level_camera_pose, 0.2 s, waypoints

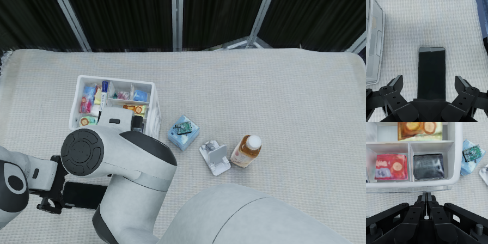R -131 694 189, 4 96 28, 99 0 -12, 1. L -297 775 98, 36 93 -6, -10 -2 -99, 85. Camera 884, 1 93 36, 100 -1 0
R467673297504596528599500488001 L426694274536593494490498401085

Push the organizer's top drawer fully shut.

R467675299503596526599500490000 L428708272538593496489501401085
